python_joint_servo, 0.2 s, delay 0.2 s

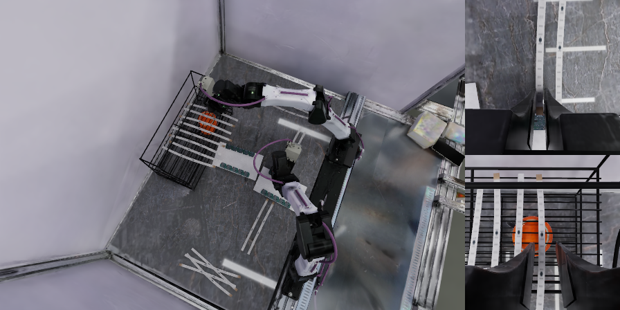R joints 17 136 134 -38 13 10, 603 -150 189, 79 2 -62, 2 -100 0, 28. L joints -54 112 64 -5 24 28, 219 -90 34, -1 -70 -72, -100 1 1, 8. Camera 305 291 1142, 12 -28 -95, -91 -42 1
right.servo_j([0.302, 2.374, 2.342, -0.655, 0.222, 0.173])
right.gripper.move(0.028)
left.servo_j([-0.942, 1.949, 1.120, -0.081, 0.426, 0.495])
left.gripper.move(0.008)

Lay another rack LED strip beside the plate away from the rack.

right.servo_j([0.300, 2.395, 2.344, -0.630, 0.216, 0.172])
right.gripper.move(0.029)
left.servo_j([-0.929, 1.960, 1.087, -0.035, 0.429, 0.486])
left.gripper.move(0.000)
